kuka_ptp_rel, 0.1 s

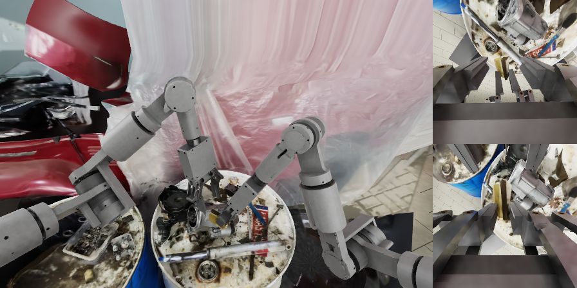R joints 146 -103 -92 -94 22 126 -5, 477 -15 246, 12 39 -91, 79 -59 -15, 21. L joints 13 102 -57 -67 -59 117 -129, 513 30 280, -14 -17 -97, 77 -64 0, 53. Torso joints 59. Base. Camera 102 2 786, 82 1 -58, 1 -100 -1

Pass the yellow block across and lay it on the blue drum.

R: GRIP(0.0)
L: PTP_REL {A1 0.01, A2 -0.03, A3 -0.07, A4 0.03, A5 0.00, A6 0.00, A7 -0.09}
L: GRIP(54.2)
